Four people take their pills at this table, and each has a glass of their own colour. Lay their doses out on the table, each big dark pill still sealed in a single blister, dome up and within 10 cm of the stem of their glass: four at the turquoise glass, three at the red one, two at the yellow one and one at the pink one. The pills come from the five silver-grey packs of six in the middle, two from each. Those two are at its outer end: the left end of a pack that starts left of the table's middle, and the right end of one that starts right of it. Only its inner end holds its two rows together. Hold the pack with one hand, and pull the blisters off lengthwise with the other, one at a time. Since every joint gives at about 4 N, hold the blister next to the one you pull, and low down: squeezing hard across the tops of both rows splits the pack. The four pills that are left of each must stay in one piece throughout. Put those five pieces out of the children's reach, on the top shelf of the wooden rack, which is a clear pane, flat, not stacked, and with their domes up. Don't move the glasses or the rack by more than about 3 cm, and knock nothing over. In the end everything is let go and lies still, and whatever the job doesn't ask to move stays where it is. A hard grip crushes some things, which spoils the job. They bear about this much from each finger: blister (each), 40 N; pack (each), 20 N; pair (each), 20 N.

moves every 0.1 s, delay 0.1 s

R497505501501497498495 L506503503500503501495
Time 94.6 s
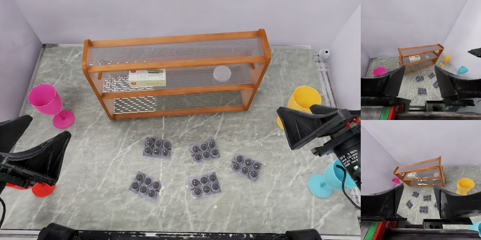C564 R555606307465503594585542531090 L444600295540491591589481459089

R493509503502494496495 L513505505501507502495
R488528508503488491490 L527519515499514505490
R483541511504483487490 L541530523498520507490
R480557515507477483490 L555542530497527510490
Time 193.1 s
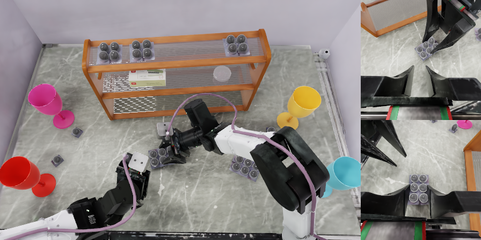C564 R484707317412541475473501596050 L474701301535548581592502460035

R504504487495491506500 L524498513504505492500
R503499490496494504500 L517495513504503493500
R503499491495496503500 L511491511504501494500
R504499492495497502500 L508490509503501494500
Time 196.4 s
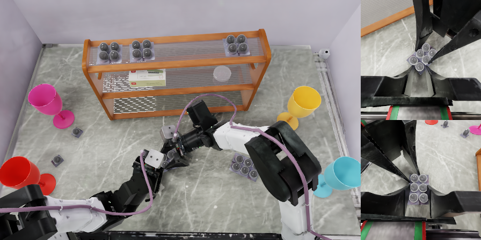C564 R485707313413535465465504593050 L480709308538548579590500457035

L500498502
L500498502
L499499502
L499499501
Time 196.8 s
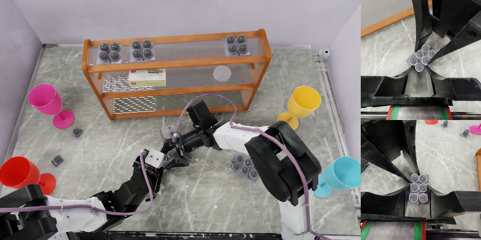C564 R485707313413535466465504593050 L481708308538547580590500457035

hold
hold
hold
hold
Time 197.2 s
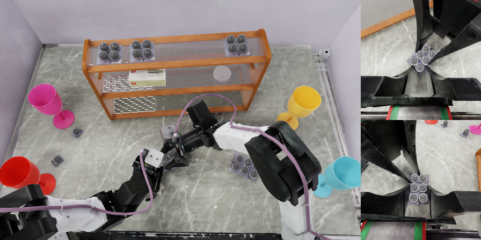C564 R485707313413535466465504594050 L481708309537547580591500458035

hold
L500500500499500500495
L500500500499500500495
L500501500499500500490
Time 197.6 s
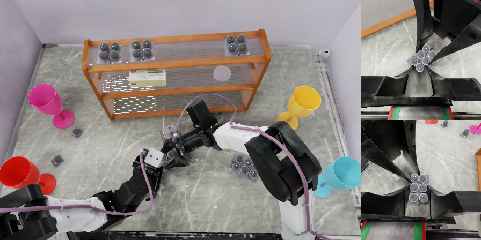C564 R485707313413535466465504594050 L481708309537546580591500458030

L499502499499501501490
L498502499499501501490
L499502498499501501490
L500502498499501501490
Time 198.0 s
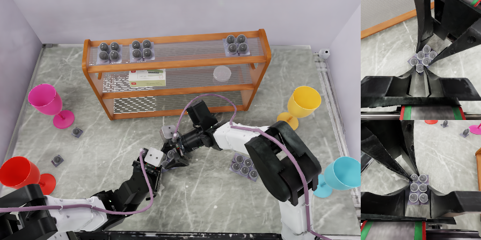C564 R485707313413535466465504594050 L481708309537546581591500459023

L500502498499501501495
L500502498499501501495
L498502497499502501495
L496503495499502502505
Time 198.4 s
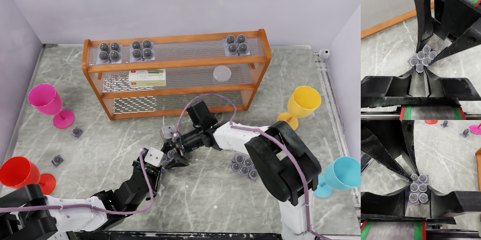C564 R485707313413535466465504594050 L481708309537546581591500459023

L492502494
L488502492
L483498491
R500501501 L479496491499500502500
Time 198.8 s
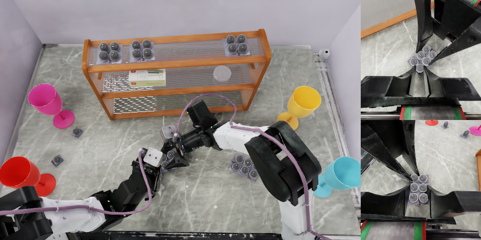C564 R484707312413533464463504593050 L480707308539547580590498457023

R501503503 L479494493499498503500
R502505504502502498500 L480494495500495503500
R501502500 L473492496500488503500
R500500498 L460491496501479503500
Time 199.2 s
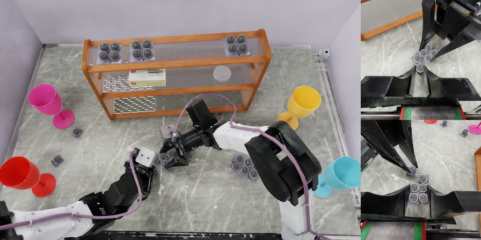C564 R485707313413536467466503594050 L475703307537546581592498460023

R500500497 L436494502502464502500
R500500497 L417500507503452502500
R500500497 L401510507502445504500
R500500497 L390515504501441506500
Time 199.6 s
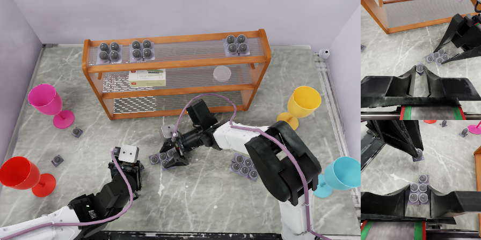C564 R485707314413536467466503594050 L459699310507544589600496494023

R500500497 L388508495503440506500
R500500497 L391500486505441506500
R500500497 L400494480507443507500
R500500497 L408488478509444508500
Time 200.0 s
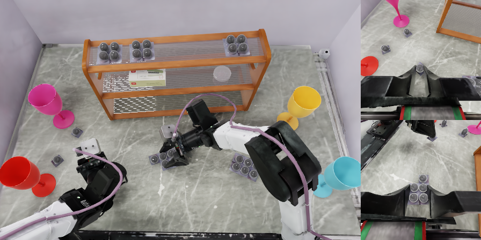C564 R485707314413536467466503594050 L428702310455544578586500550023

R500500497 L424494483510451508500
R500500497 L436504486509458508500
R500500497 L456513489505473507500
R501500498 L472513493503485506500
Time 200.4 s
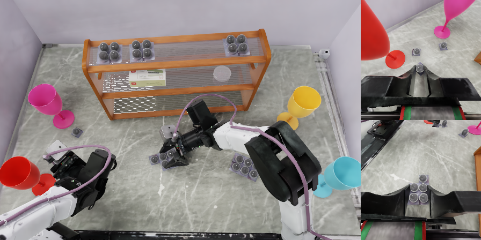C564 R485707313413535466465503594050 L408704306423539551556502583023

L486506498505493505500
L489505497504496506500
L490503494501497506500
L491500494500497507500
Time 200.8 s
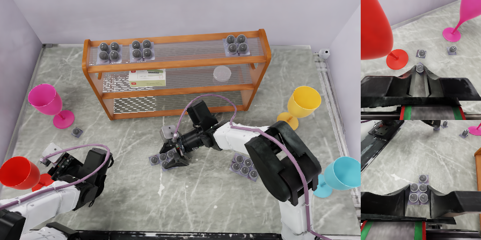C564 R485707313413535466465503594050 L407707307422538549552498585023

L492497494500497507500
L492497493499498507500
L492497494499498507500
L492497494500498506500
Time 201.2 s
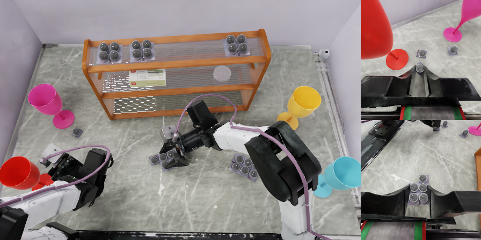C564 R485707313413535466465503594050 L406707307421538549552498586023

L493498494499498506500
L494499494499499505500
L497499496499499503500
L498500498
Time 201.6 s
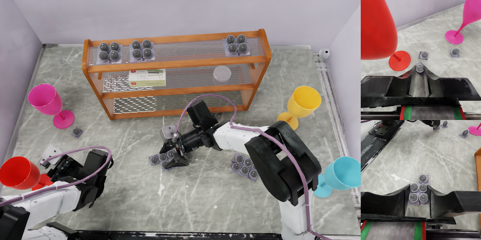C564 R485707313413535466465503594050 L404706305419534547550500586023

hold
hold
hold
L501501500499500500514
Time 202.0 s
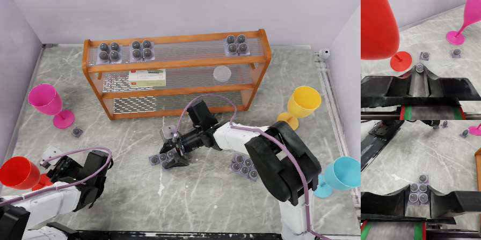C564 R485707313413535466465503594050 L404706305418533547550500587023

L501501500499500500512
L501501500500500500509
hold
hold
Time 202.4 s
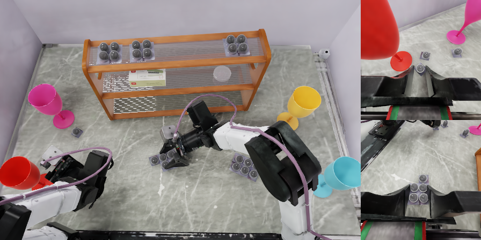C564 R485707313413535466465503594050 L404707305418533547550501587035

hold
L500489499506500497500
L500479498513500495500
L502472495517501494500
L503473491516502494500
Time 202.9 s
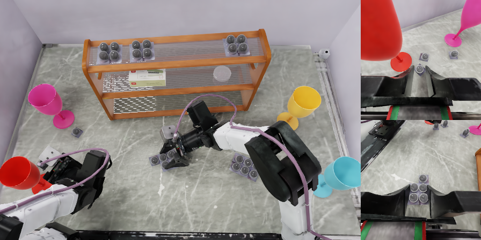C564 R485707313413535466465503594050 L404701305419531550550489586034

L506487489506503496500
L508499489497504499500
L527504497491515498500
L547498508491526496500
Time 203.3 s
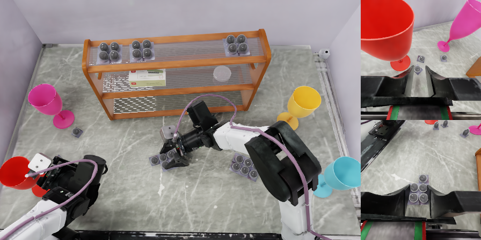C564 R485707313413535466465503594050 L406698303422531555553485583034

L563496521492538493500
L570499528490544492500
L574505528487549496500
L583509528487555499500
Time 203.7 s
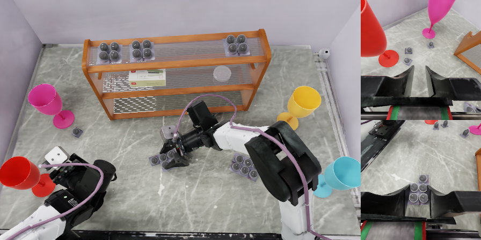C564 R485707313413535466465503594050 L423696308447539575578486562034

L592509520489560503500
L598506513492563504500
L601498502498565504500
L600492495502565503500
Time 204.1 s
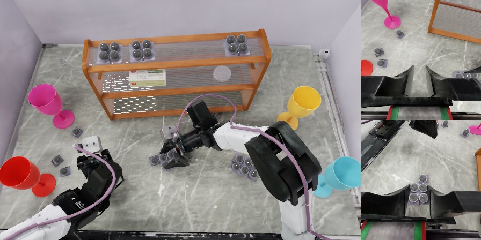C564 R485707313413535466465503594050 L446699312489548587599496515034

L594491493506562501500
L588493494507559500500
L569498500507545499500
L555499505507533497500
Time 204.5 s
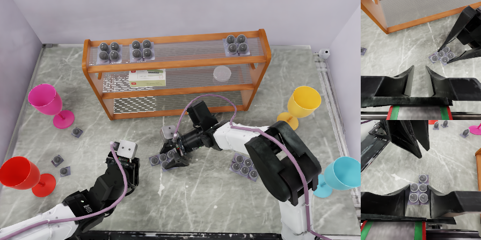C564 R485707313413535466465503594050 L466702310530550581594501465034

L541495509507521494500
L532491512507514493500
L528488514507510492500
L526488517507508492500
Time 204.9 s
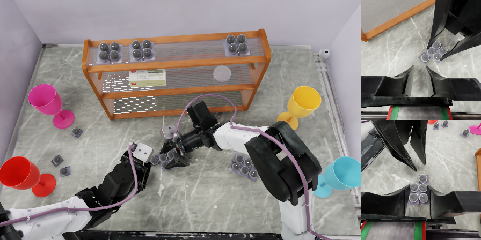C564 R485707313413535466465503594050 L472707310538552577589503454034

L525490517506507492500
L524491517506506492500
L522491514506506492500
L520491512505506493500
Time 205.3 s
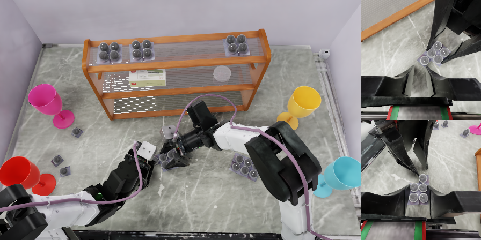C564 R485708313413535466465503594050 L474710313538552576589502454034

L516491508504506494500
L514491506504506495500
R499500499 L512491504503505496500
R499500499 L512491504503505496500
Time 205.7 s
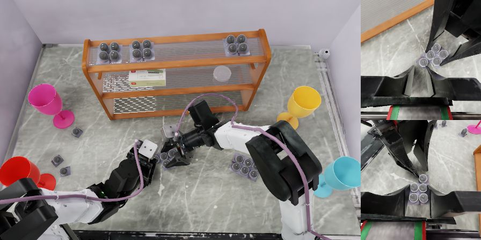C564 R485708314412535467466503594050 L475710314539550577589501454034

R499499498 L512491503503505496500
R499500498 L512491503503506496500
R499499499 L511491503503505496500
R499500499 L510491503503504496500
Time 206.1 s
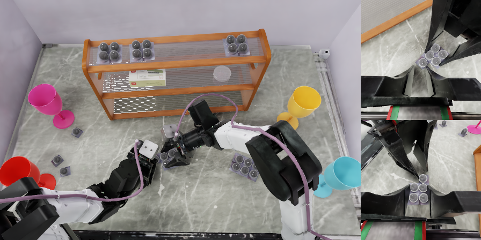C564 R485708314412535467466503594050 L476710314541550576588501452034

R499499499 L508492503502503497500
L506493503502502498500
L503496502
hold
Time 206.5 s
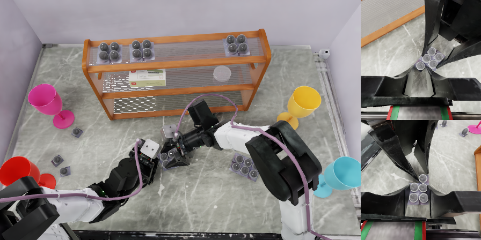C564 R485708313413535466465503594050 L478708315545547576586500449034

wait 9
L501502500
L503503501
L503503501
L504502501
